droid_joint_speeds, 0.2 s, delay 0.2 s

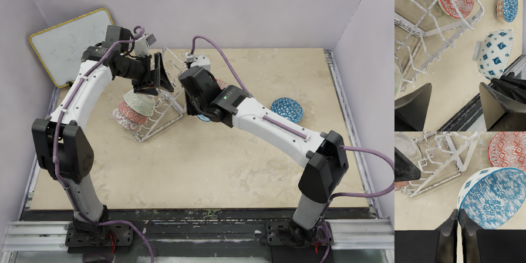R joints 49 101 93 -36 22 28, 344 23 222, 72 25 -65, 25 -96 -10, 2. L joints -12 105 101 -52 35 -15, 396 116 223, 30 -66 -69, -25 -75 61, 65. Camera -165 15 963, 48 -1 -87, 0 -100 1

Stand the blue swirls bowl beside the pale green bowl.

[0.22, -0.19, -0.24, 0.17, 0.38, 0.65, 1.00, -0.01, -0.02, -0.03, -0.07, 0.06, -0.52, 0.25]
